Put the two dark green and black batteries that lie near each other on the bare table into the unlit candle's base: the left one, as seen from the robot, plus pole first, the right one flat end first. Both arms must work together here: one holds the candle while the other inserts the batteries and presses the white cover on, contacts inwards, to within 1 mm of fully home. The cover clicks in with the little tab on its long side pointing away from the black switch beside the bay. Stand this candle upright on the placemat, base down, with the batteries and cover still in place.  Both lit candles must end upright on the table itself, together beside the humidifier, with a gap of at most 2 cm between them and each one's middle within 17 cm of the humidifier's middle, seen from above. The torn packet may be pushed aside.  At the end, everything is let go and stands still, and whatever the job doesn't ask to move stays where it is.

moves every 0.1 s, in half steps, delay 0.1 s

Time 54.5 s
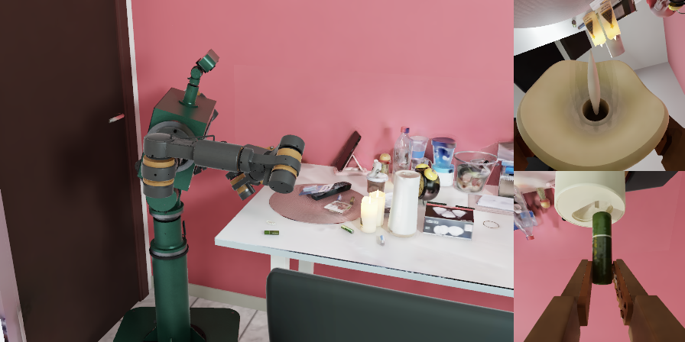C520 R513653710544502590411487544013e520617588 L521680722570491429561456565052e396699754 E500547

R502506502
R502504502
R500504502
R500504502
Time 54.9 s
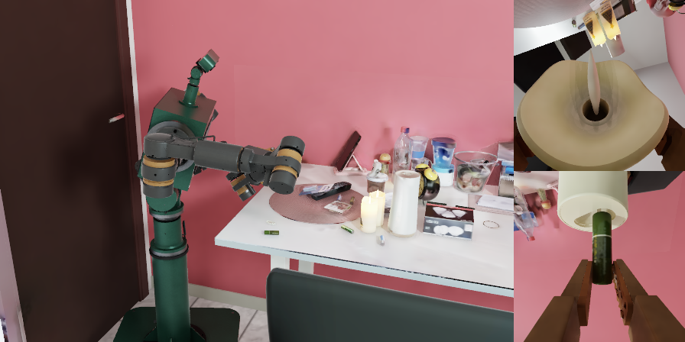C520 R513654711545502589411487545013e520618589 L521680722570491429561456565052e396699754 E500547

R500504504
R500504504
R500504502
R500504502
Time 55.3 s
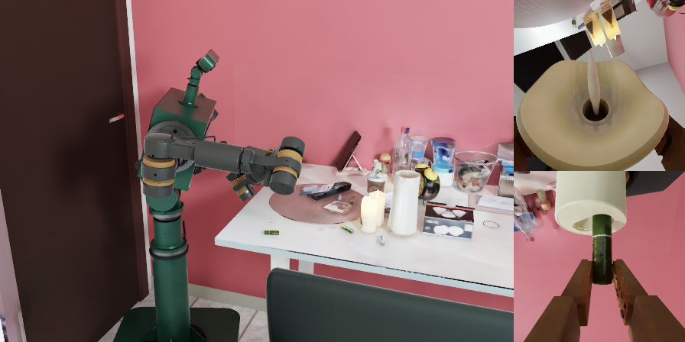C520 R513655711545502589411487544013e520619589 L521680722570491429561456565052e396699754 E500547

R502506502
R500504502
R500504504
R500504504
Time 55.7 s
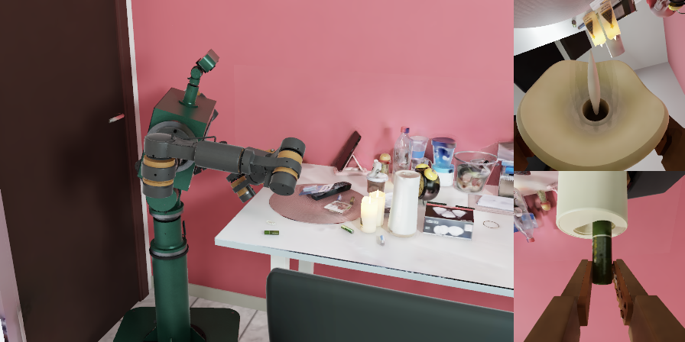C520 R513656712545502589411487544013e520620590 L521680722570491429561456565052e396699754 E500547

R500504502
R500504502
R502504502
R502504504
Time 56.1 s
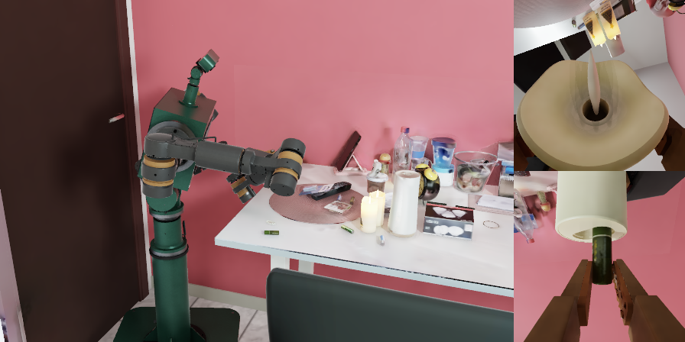C520 R513657712545502589411487545013e521620591 L521680722570491429561456566052e396699754 E500547

R500504504
R500506502
R500506502
R500504502
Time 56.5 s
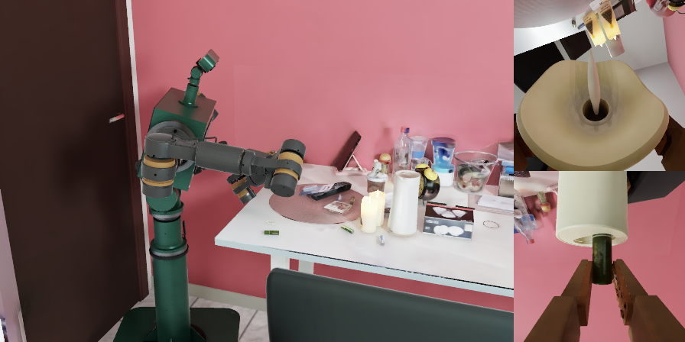C520 R514658713545502589411487545013e521621591 L521680722570491429561456566052e396699754 E500547

R500504502
R500504502
R502504504
R502504504
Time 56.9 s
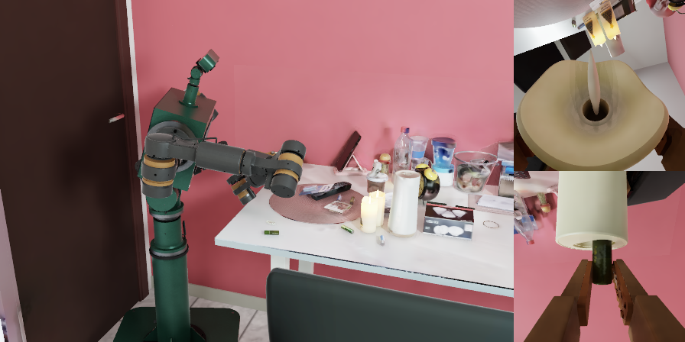C520 R514658713545502589411488545013e521622592 L521680722570491429561456566052e396699754 E500547

R500504502
R500506502
R500506502
R500504502
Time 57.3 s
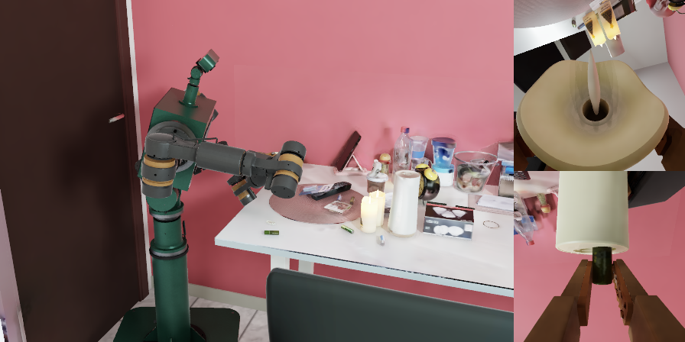C520 R514659713545502589411488545013e521623592 L521680722570491429561456566052e396699754 E500547

hold
hold
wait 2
R500500502500500500519
R500500500500500500519
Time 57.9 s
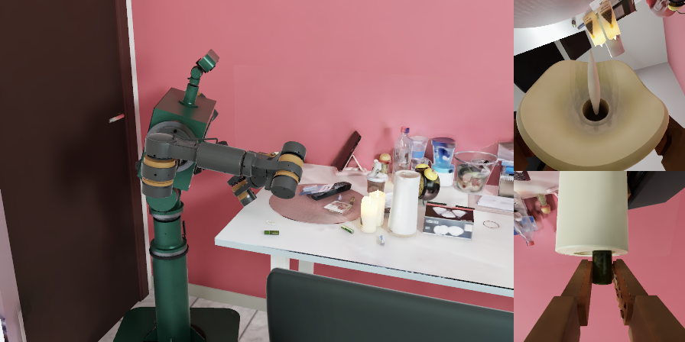C520 R514660714545502589411488544017e521623593 L521680722570491429561456566052e396699754 E500547

R500500500500500500511
hold
hold
hold
